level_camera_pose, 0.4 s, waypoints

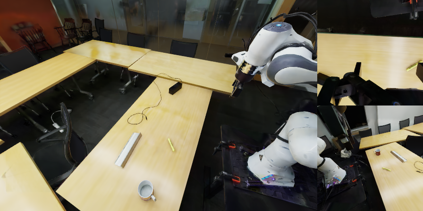R 401 445 554, 5 97 23, -43 23 -87, 88. Camera 978, -1 70 71, 100 1 0
R600611389505597523457523413088

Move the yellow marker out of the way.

R594619388506598521452521415088
